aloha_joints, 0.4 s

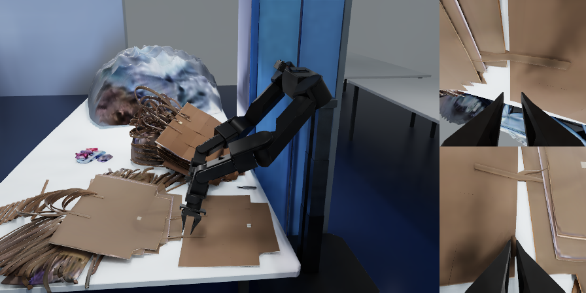R joints -45 -6 46 -32 12 44 12, 520 108 17, 23 59 -78, 97 -8 23, 9. L joints 57 -37 -72 41 -19 -53 -16, 545 466 59, 28 31 -91, -96 8 -27, 30. Camera 540 1791 884, -9 -94 -34, -100 9 0
[0.996, -0.643, -1.263, 0.717, -0.323, -0.919, -0.283, 0.30, -0.780, -0.105, 0.795, -0.566, 0.203, 0.767, 0.205, 0.09]

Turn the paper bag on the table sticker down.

[0.998, -0.657, -1.251, 0.745, -0.318, -0.921, -0.286, 0.30, -0.780, -0.105, 0.795, -0.566, 0.203, 0.767, 0.205, 0.00]
